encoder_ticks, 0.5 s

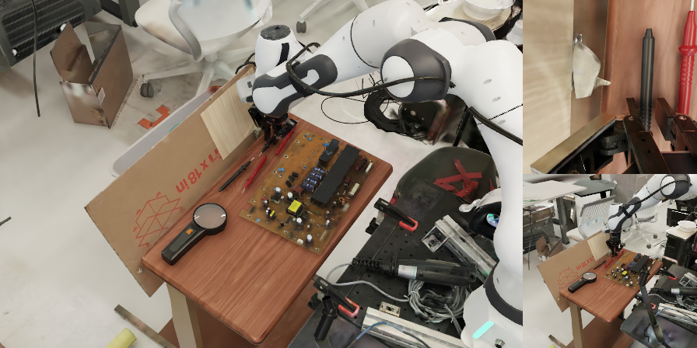R joints -15 58 9 -82 -11 139 -105, 701 -88 15, -1 1 -100, -97 -23 1, 23. Camera -7 684 1165, 43 -45 -78, -72 -70 0
1876,2705,2153,1116,1923,3635,855,23

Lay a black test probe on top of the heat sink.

1876,2706,2153,1116,1923,3636,856,0
